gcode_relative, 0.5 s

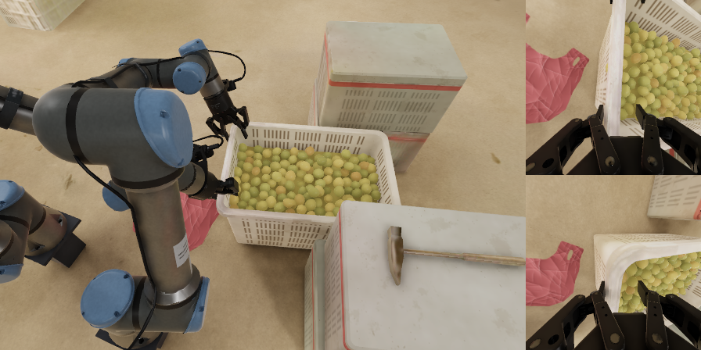R 576 -121 286, -4 -47 -88, 52 -76 39, 56. L 381 -227 287, 46 -14 -88, 52 -76 39, 56. Camera 42 -585 1073, 48 32 -82, 56 -83 0

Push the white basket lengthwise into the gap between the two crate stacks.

T1 G91 G1 X3.5 Y-4.2 Z-3.5 A-0.8 B-0.6 C-0.6 S56.4
T2 G91 G1 X2.2 Y-3.0 Z-4.1 A-0.5 B-1.0 C0.0 S56.2
